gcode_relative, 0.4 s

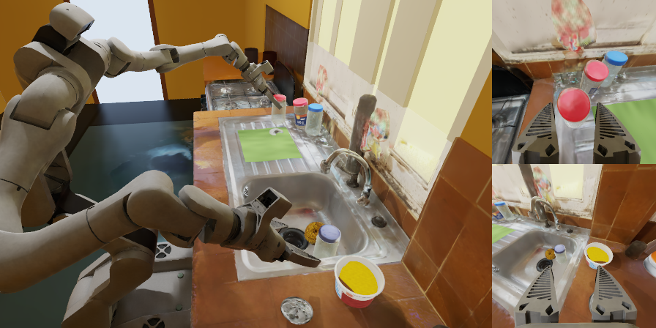R 526 -391 299, 70 29 -66, 38 -93 0, 110. L 691 546 264, 68 -8 -73, -12 -99 0, 103. Camera 335 -846 858, 11 82 -56, 99 -14 0

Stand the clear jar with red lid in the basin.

T1 G91 G1 X0.0 Y0.0 Z0.0 A0.0 B0.0 C0.0 S110.7
T2 G91 G1 X0.5 Y0.6 Z0.6 A0.0 B0.0 C0.0 S104.2
